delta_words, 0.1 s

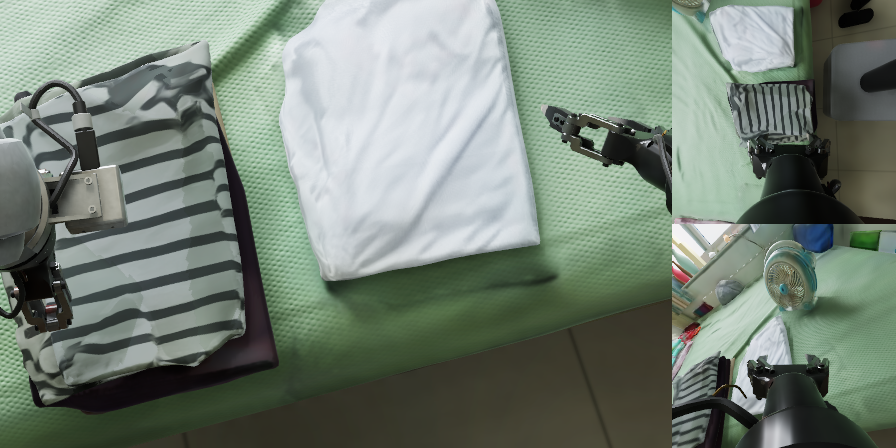R 250 1032 465, -41 65 64, 87 48 7, 87. L -245 935 280, -4 99 14, 18 15 -97, 88. Camera 1168, 0 95 32, 100 0 0

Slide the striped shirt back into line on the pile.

done
